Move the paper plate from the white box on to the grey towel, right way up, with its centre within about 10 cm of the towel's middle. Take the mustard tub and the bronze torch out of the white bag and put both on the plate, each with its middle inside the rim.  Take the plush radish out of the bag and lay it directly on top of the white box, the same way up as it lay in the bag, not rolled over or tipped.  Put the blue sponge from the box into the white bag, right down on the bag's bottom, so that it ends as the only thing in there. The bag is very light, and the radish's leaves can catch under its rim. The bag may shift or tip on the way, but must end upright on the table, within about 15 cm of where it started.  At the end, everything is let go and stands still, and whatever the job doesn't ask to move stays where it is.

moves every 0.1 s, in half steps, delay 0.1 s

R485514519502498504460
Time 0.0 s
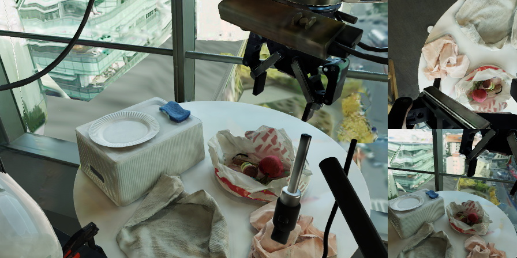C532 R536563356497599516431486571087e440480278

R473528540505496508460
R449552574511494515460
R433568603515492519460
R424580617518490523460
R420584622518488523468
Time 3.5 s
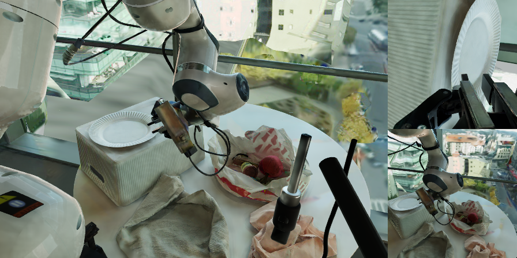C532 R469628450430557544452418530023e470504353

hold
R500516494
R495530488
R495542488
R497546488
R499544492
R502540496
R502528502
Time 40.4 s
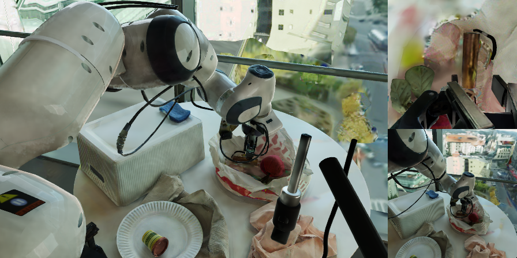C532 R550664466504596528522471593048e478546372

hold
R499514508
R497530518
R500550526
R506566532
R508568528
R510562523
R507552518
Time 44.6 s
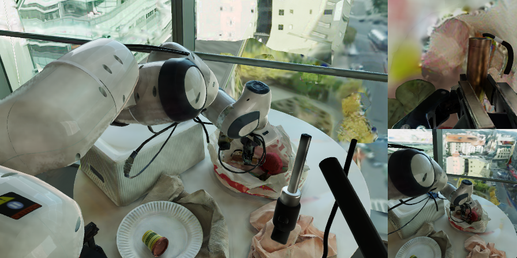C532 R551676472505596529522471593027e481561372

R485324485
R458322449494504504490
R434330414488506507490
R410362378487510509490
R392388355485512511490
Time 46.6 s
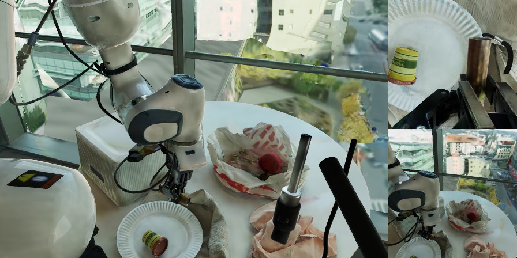C532 R489655399491599508547497588027e455496349

R487574459502506500490
R508570475
R519562491504502496490
R522548501504502496490
R522536505506502494490
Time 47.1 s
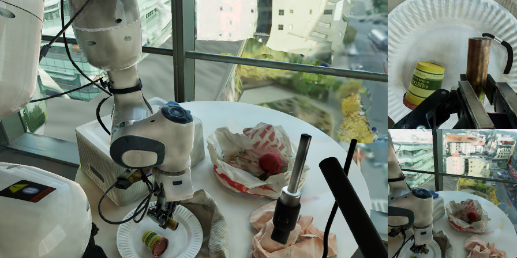C532 R483669392489599507549500587027e460503356

R520518505506502494490
R520502503504502494490
R520494501504502494490
R520492501504502494490
R520492499504502494514
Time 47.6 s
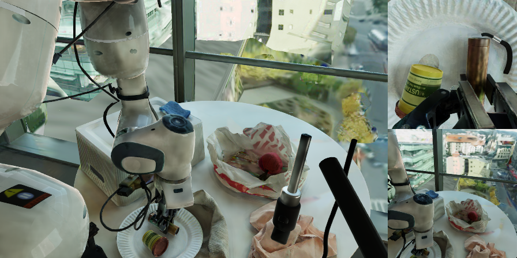C532 R484674392489599508550499587027e463508359

R520492499504500494513
R518492499502500496513
R512492497502500498507
R506494496
R502494496
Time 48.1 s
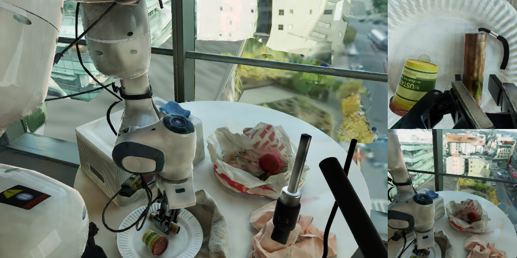C532 R486674393491599509550497587040e463508359

R500494496
R498494498
R498494498
R498494498
R498494498
R498494498
R498494498
R498494498
R496496496
R496498496
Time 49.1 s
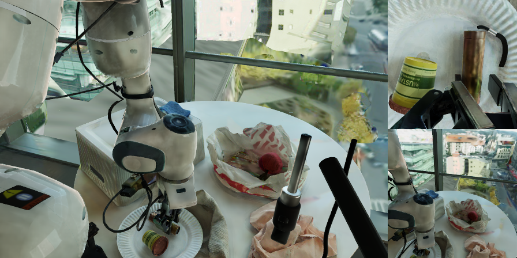C532 R486673393491599510550496587040e464508359

R498500496
R498500498
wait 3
R498476502
R498450502
R505422508498496498540
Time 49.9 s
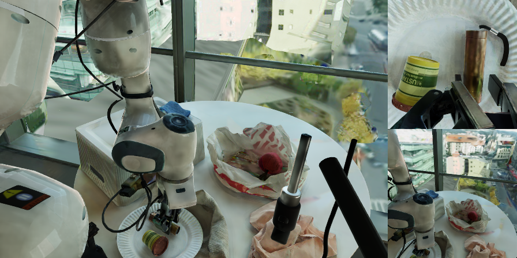C532 R487672392491599510550496587040e463506358

R509404511498494496540
R528388528497480488540
R547380543495468482536
R570394557495460478527
R583410567494458476518
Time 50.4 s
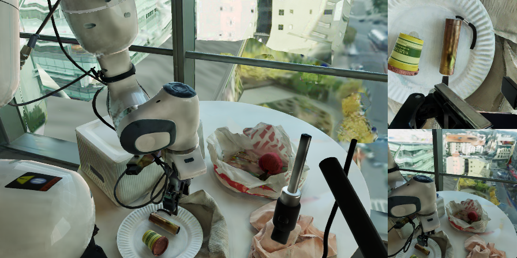C532 R494655398499600509537492593074e455496350

R599438575492456474508
R616460586492456472500
R631478599492454470500
R642492609490450467500
R652502614488446465500
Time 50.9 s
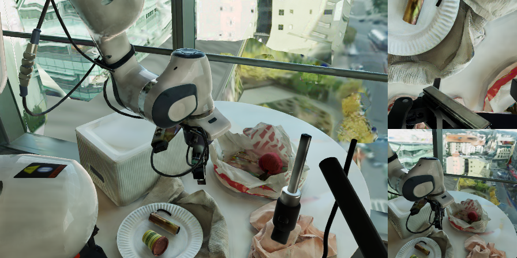C532 R511641413512599511508488599088e452495348

R658508616485444463500
R660512615486446465500
R660512615488446465500
R648522612490452469500
R636532611490456471500
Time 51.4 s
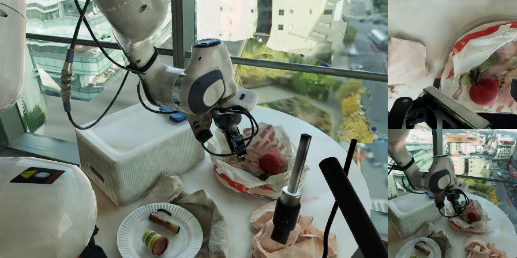C532 R536638431528595514475494597088e456505358

R620562610492466476500
R608586609493474482500
R587598594495482488500
R570598579495488492500
R548576555496492494500
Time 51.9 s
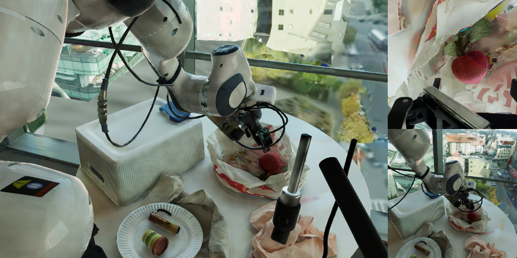C532 R554644447536592517459499591088e465520367

R529554538496494496500
R516534525496494498500
R507524520496496500500
R505522514494496500500
R505522510494496502500
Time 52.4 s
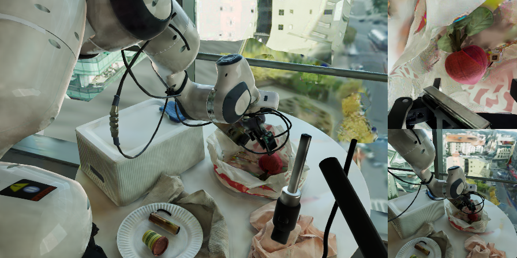C532 R558650452538591518458500591088e468529371

R504522506
R506518504
R504510502
hold
hold
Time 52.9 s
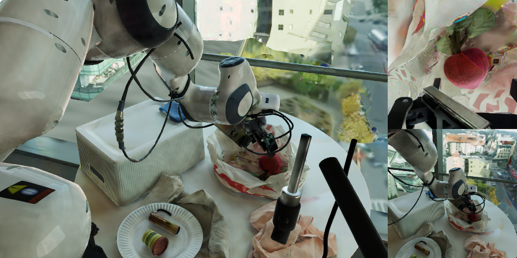C532 R559653453537592516456502590088e470532371

R496496500
R496496498
R496498496
R496498496
R496498496
R498498496
R498498496
R498498496
R508512499500504500500
R518526503500508500500
R529544508500508498500
R539558515502508498500
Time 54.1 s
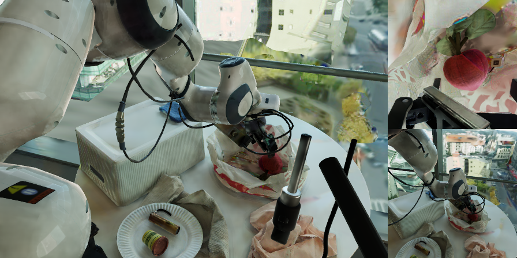C532 R559654453536592515457502590088e470533371

R546570521504506498500
R548578525504506498500
R540572525504506498500
R534564524504504498500
R524554522
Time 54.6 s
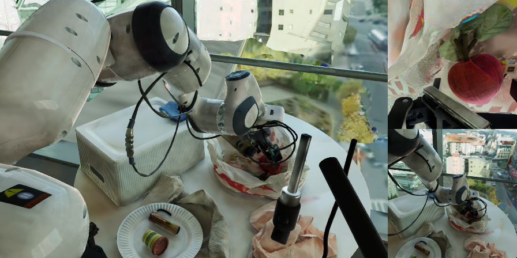C532 R565664453537592513458504591088e474543373

R519548521
R513534517506504500500
R511524515506504502500
R509516515504504502500
R507510514504504500500
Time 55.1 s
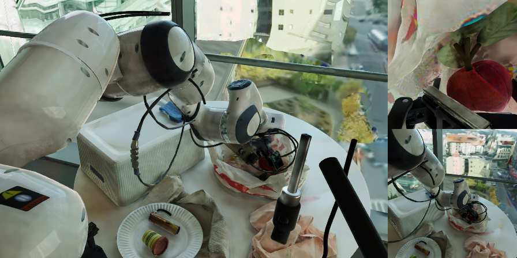C532 R567670454538592514458504591087e476549373

R507510514504504500460
R505510512504504500460
R505510508504504500460
R504510504502502500460
R502510502502502500460
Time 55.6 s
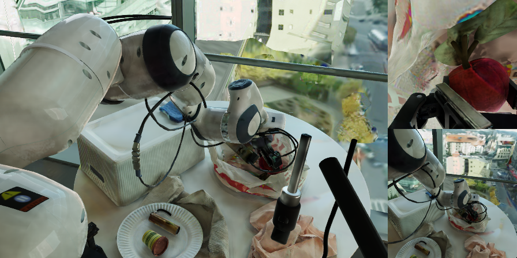C532 R568670455538591515459502591068e477551373

R500510500500500500460
R498508498500500500460
R498508496
R498508496
R498508496
R498508496
R498508496
R498508496
R498508496
R498508496
R498508496
R496508496
R496508496
R496508496
R496508496
R496508496
R496508496
R496508496
R496508496
R500496504
R503486512
R505468514
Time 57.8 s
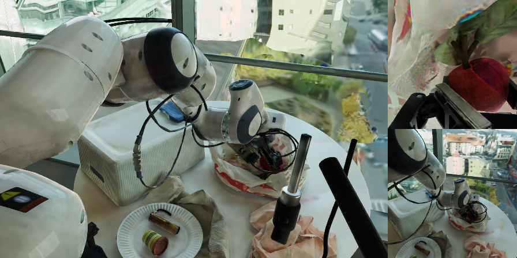C532 R568670456538591515460502592068e477552373

R505452516
R505428512
R504408504
R494390494498498500490
R479380487496494500490
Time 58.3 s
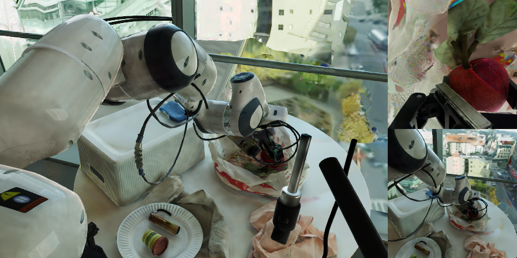C532 R569664460538591516460500592068e477549373

R442366474494484500490
R407356460494476500490
R375354454492470501490
R352356452494466500490
R336374453494464498490
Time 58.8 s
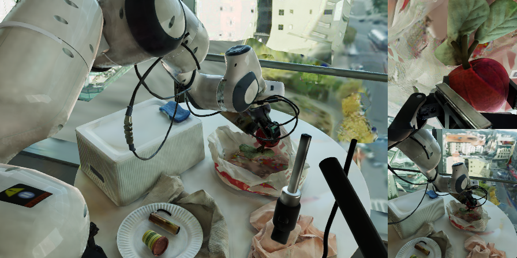C532 R561644462536591520452500588068e472533371

R327394456496464498490
R319414462496464498490
R315428468496464498490
R318434474498462498490
R322434478500462496490
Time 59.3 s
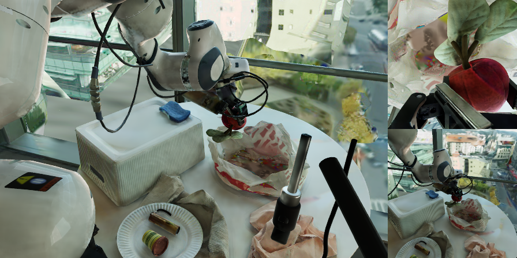C532 R531630464531592525437500577068e458513364

R324436478500462496490
R326438480500464496490
R330446479500466498490
R336454481502468498490
R342464479502468498490
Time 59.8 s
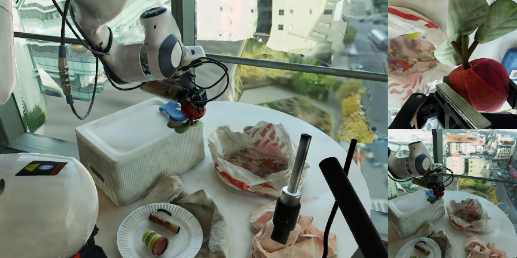C532 R498623468525592530422501562068e446503358

R346472478502470498490
R348478480504470498490
R346480482504470498490
R349482484504470500490
R349482486504470500490
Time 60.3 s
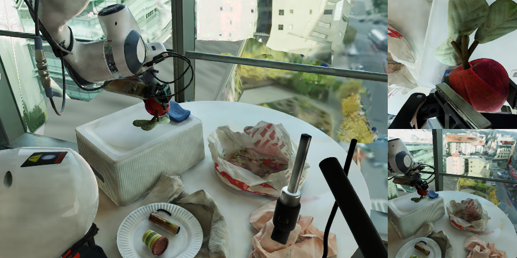C532 R470621470521592534412502547068e437500354

R373496485504474500490
R399512483504480500490
R441528480504486500490
R471538482504490500490
R491540485504494498490
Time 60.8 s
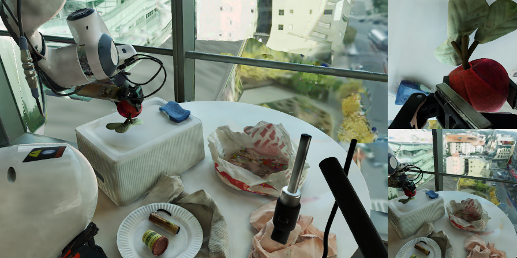C532 R449625470516592536407502537068e432501353

R495536486504496500490
R495520488504496500490
R493504490504496502490
R493492492504496502490
R493492492504496502490
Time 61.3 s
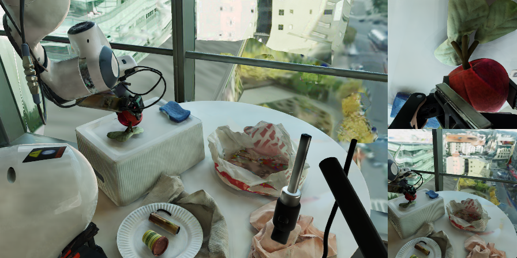C532 R450631469517592535407503536068e430504356

R493490490504496502520
R491490491504496502520
R493492488504496500520
R493492488502496500514
R497492486
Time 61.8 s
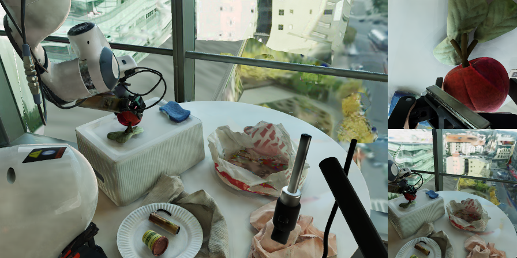C532 R449631470516591537406502535085e431504356

R497490488
R497490492
R498494496
hold
hold
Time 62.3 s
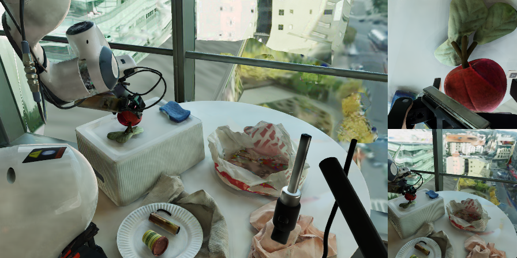C532 R449630468515591538406501534088e431502355

hold
hold
hold
hold
hold
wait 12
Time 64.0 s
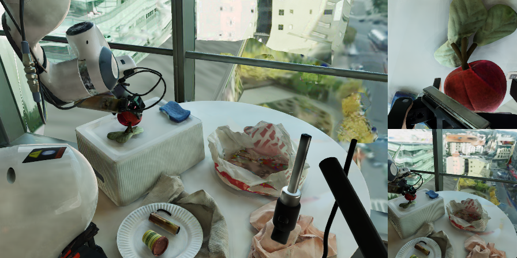C532 R448630468515591538406502534088e431502355

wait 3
R497478490
R495456480
R499436478500496500500
R502422474498492500500
R531426490494472500500
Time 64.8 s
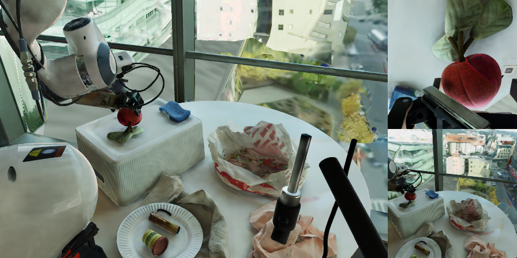C532 R448627469516591538406502534088e432501354

R561436508492454501500
R591452536490436503500
R610460561490426503500
R609478577490422503500
R598494588492420505500
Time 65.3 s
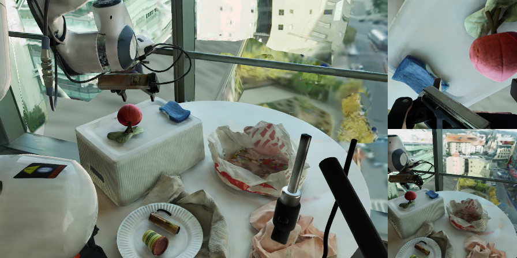C532 R461618473505594535400504504088e447499353

R585520598492420505500
R577542607492418507500
R572552609494424506500
R570554612497428508500
R557544598501442508500
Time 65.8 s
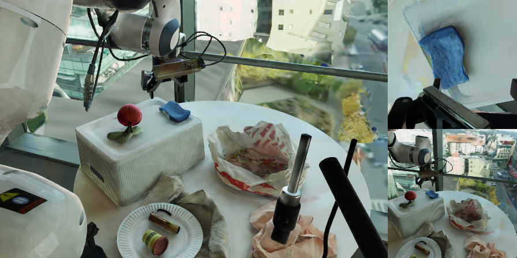C532 R478621485491597524410502457088e464512362

R546534587503454508500
R531520566504470506500
R517506547506482504500
R510498533506488504500
R505494522506492502500
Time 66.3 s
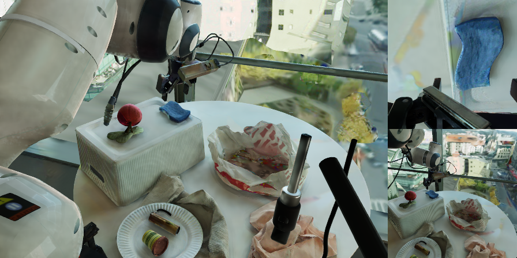C532 R484627495483597519421498439088e471529370

R507492516506494502500
R507492512506494502500
R507494508504496502500
R506498506
R504500502
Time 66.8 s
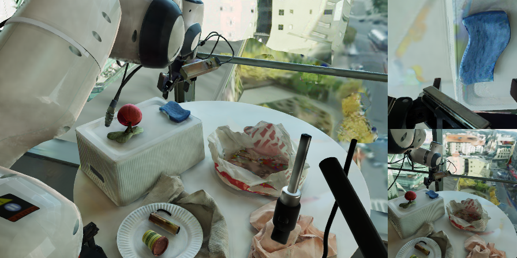C532 R485626497482596521423499436088e471531371

hold
hold
hold
hold
hold
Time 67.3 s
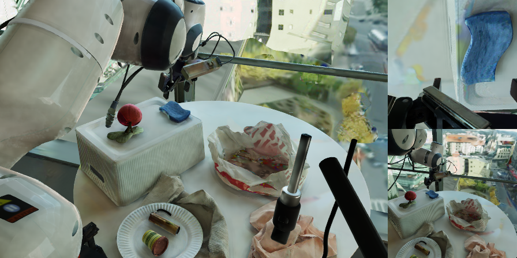C532 R485626498481596521423499436088e472532371

hold
R499516490
R497532482500498498500
R496552474
R496564470
R498560474
R500550476
R501540480
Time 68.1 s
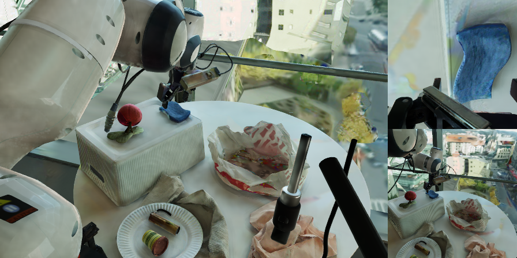C532 R484635494481596519424498435088e473533371

R501532482
R501520488
R501512492
R504506494
R504502496
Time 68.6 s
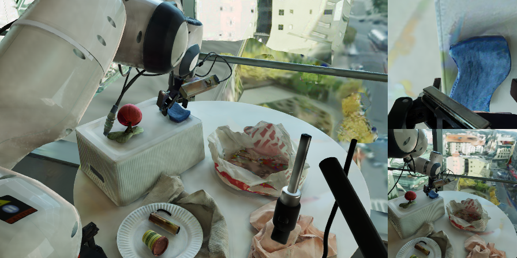C532 R484640492481596519424498435088e473533371

R504502496504500498460
R502500494502500500460
R502498494500500500460
R500494494500500500460
R498494494500500500460
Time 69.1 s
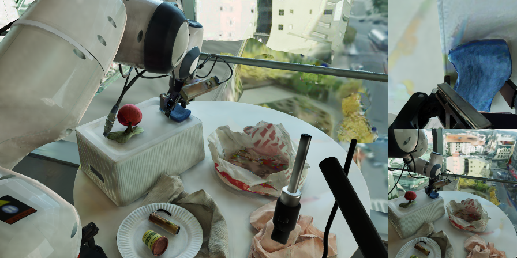C532 R484641492482596521424500435063e473533370

R496498494500500500460
R496496494500500500460
R498496496500500500460
hold
hold
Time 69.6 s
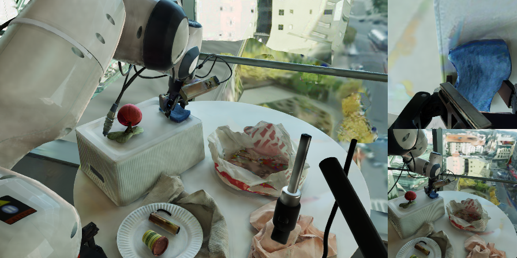C532 R484640491482596521424500435061e473532370

hold
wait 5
R500478502
R500454502
R508438495498508502490
R515430485498514502490
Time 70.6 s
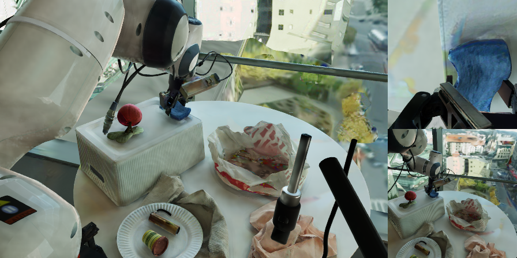C532 R485637492483596522424501435060e473530369

R543446459496534504490
R566462435494552504490
R591478422494568502490
R604488415496576500490
R606496415496580500490
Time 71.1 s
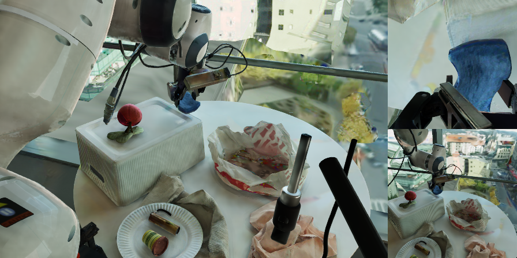C532 R496629487488596526410500456060e474521364

R603500419498582502490
R601506427498582502490
R602510435498582502490
R600516443498580500490
R601522451500580500490
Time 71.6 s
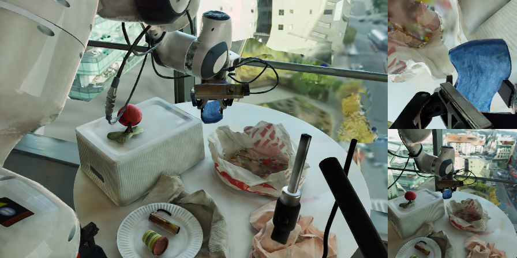C532 R518630472501596527400499504060e475514360

R597528459500580500490
R594534468500578500490
R593550482500578498490
R592566496502580498490
R587586516502578496490
